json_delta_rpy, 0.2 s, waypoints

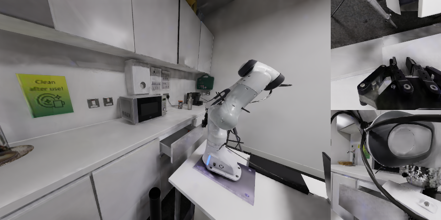R 228 -392 -84, 22 7 -97, 20 97 11, 31. Camera -139 627 353, 67 -70 -24, -72 -69 0

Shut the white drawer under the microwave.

{"arm": {"position": {"x": 73.8, "y": 12.9, "z": 1.9}, "rotation": {"roll": 6.1, "pitch": -10.9, "yaw": -3.6}, "grip": 0.34}}
